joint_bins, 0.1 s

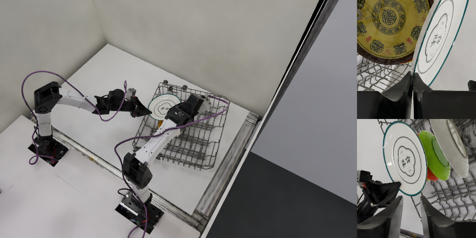R joints -6 94 100 -56 -27 28, 402 -263 288, 63 39 -67, -19 -76 -62, 23. L joints -40 110 65 23 5 -97, 391 -85 156, 65 -66 -37, 37 -15 92, 3. Camera -151 -598 1257, 45 28 -85, 53 -85 0

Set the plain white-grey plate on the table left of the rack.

131 125 123 132 135 125 103 134 123 118 131 134 132 0
